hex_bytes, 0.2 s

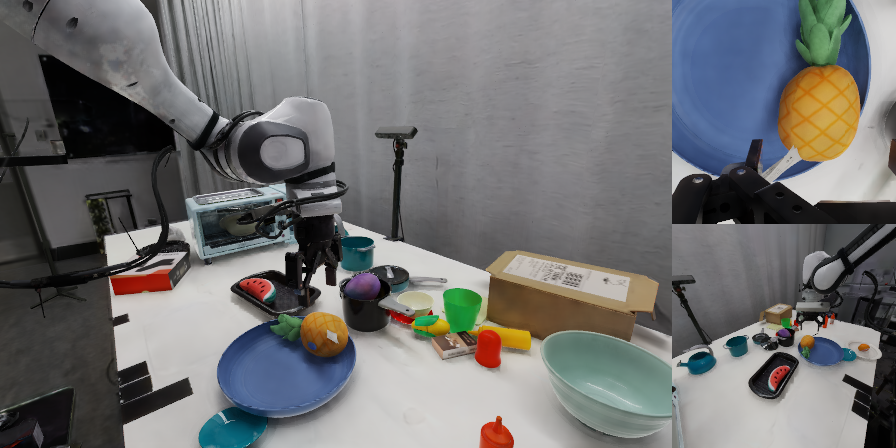R -50 309 553, -1 100 -4, 50 4 86, 88. Camera 440, -2 29 96, 100 5 0

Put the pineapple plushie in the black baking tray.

8118087FD7FC801812000
